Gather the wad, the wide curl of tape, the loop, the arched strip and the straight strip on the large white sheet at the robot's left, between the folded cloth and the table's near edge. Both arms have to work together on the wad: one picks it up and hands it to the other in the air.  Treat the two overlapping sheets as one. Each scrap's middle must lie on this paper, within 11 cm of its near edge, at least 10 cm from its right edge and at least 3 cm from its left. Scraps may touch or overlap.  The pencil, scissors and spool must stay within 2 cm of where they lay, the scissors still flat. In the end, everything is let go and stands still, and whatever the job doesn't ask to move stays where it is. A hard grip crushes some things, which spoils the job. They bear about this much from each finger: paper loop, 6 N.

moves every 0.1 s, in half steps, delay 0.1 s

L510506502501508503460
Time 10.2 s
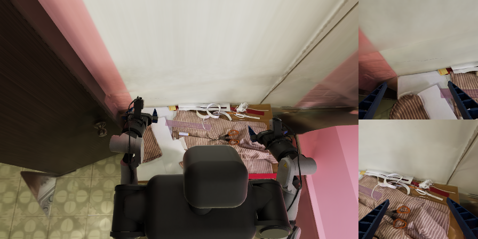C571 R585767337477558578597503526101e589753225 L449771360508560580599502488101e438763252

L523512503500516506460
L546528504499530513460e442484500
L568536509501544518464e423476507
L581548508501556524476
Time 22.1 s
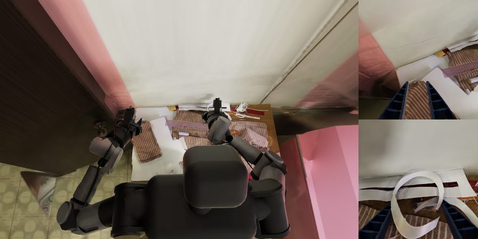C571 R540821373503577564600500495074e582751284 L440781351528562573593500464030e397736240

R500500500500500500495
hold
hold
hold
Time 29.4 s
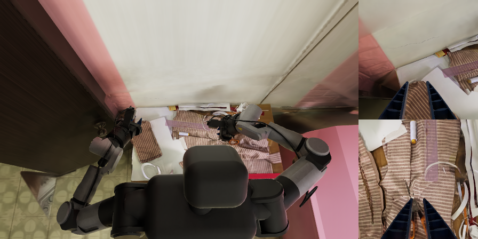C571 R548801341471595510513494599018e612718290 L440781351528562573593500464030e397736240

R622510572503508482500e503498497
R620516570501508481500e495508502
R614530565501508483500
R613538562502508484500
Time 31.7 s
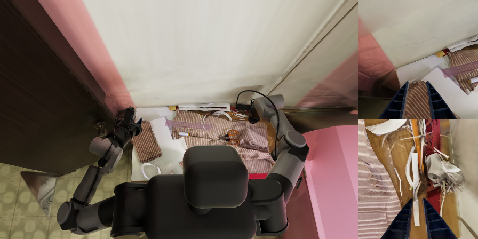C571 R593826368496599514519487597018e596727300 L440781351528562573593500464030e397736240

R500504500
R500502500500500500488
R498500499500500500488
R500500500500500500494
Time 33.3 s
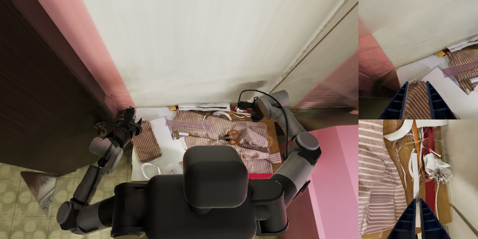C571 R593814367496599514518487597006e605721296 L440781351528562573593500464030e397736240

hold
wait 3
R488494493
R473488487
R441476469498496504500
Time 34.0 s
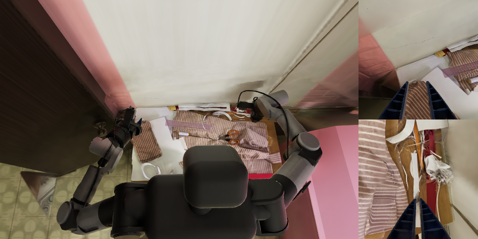C571 R590812365495599514519487597006e606720295 L440781351528562573593500464030e397736240

R418468453498494506500
R400464443498494506500
R392462438497494503500
R384470436496492505500
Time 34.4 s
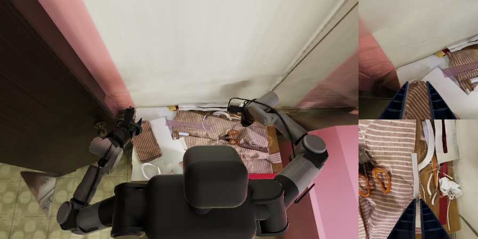C571 R571805354492599511519491598006e609718294 L440781351528562573593500464030e397736240

R381476437498492506500
R377484436498492506500
R375490435498492506500
R375494435497492507500
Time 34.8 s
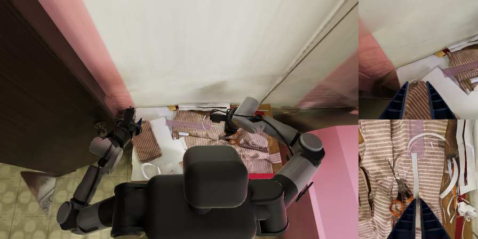C571 R550802343488599509516493598006e606720295 L440781351528562573593500464030e397736240

R374498433499492508500
R376500433500492506500
R374500433497492507500e433516537
R374500434497492507500e425508540
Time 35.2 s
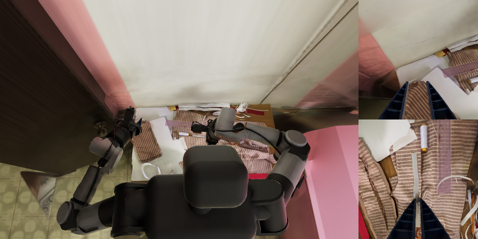C571 R522802327482598506514496599006e594727301 L440781351528562573593500464030e397736240

R377500436498492506500
R376506433498492506500
R376510433498494506500
R381520433498494504500e394512516
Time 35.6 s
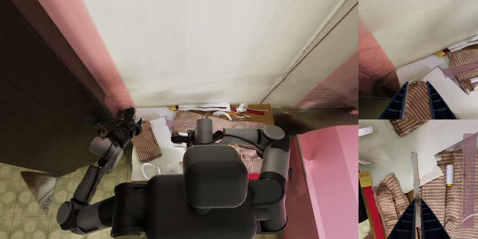C571 R498803314478598504511499599006e576731306 L440781351528562573593500464030e397736240

R382526434498494504500e391504513
R393544445
R400558448
R445568466499498502500
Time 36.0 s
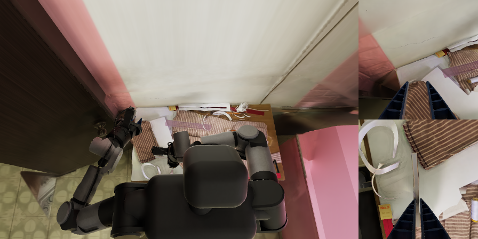C571 R475811303476597503509499600006e558734306 L440781351528562573593500464030e397736240

R485570485e479514487
R506558500e493504495
R504538502
R498518499
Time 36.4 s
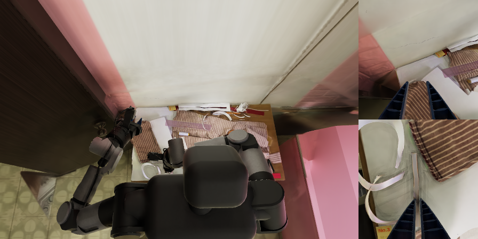C571 R473822301475597502508500600006e553737303 L440781351528562573593500464030e397736240

R501508498
hold
hold
hold
R498500499500500500510
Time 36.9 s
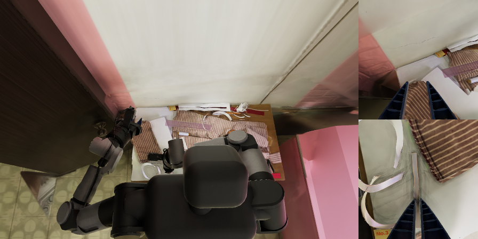C571 R473823301476597502508500600006e552738303 L440781351528562573593500464030e397736240

R498500499500500500510
R500500500500500500507
hold
hold
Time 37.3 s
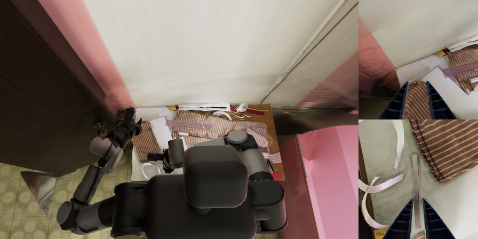C571 R473823301475597502508500600015e552738303 L440781351528562573593500464030e397736240

hold
R504486502
R506474500
R514438502
R521410502
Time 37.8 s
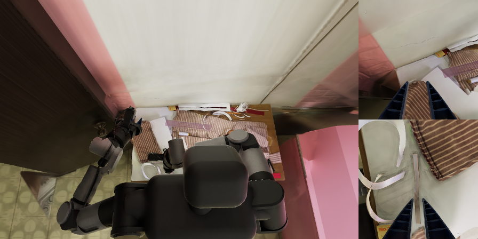C571 R475817300476597501508500600015e556735305 L440781351528562573593500464030e397736240

R543412533501502503514
R566428560501504503514e575436538
R588456584504508502508e594438528
R587470593505506504500
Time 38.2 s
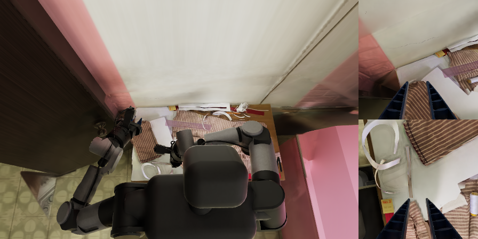C571 R487803310474597503510500599028e568726310 L440781351528562573593500464030e397736240

R594484591501508503500
R595486589500510504500
R600492587500510504500
R603496586501510503500
